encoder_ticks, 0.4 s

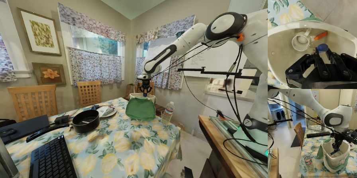R joints -22 34 5 -96 -1 128 -126, 637 -203 218, -2 5 -100, -95 -32 1, 27. Camera 449 524 477, 39 -88 -26, -91 -41 4
1793,2433,2102,951,2042,3509,618,27

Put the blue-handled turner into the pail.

1798,2485,2097,932,2035,3583,617,0
